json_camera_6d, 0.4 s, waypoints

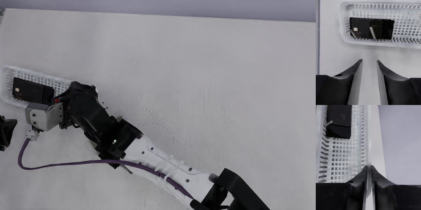R -212 -44 705, -69 -48 53, 15 -82 -55, 8. L -371 37 687, 15 -62 77, 98 18 -5, 29. Camera 752, 0 -38 -92
{"right": {"position": [-0.212, -0.044, 0.705], "rotation": [-0.705, 0.298, -0.643, 0.152, -0.823, -0.548], "gripper": 0.008}, "left": {"position": [-0.371, 0.037, 0.687], "rotation": [0.108, -0.761, -0.640, 0.983, 0.179, -0.047], "gripper": 0.029}}

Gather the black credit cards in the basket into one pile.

{"right": {"position": [-0.203, -0.050, 0.738], "rotation": [-0.656, -0.060, -0.752, 0.263, -0.953, -0.153], "gripper": 0.000}, "left": {"position": [-0.367, 0.039, 0.687], "rotation": [0.184, -0.900, -0.396, 0.972, 0.226, -0.063], "gripper": 0.016}}
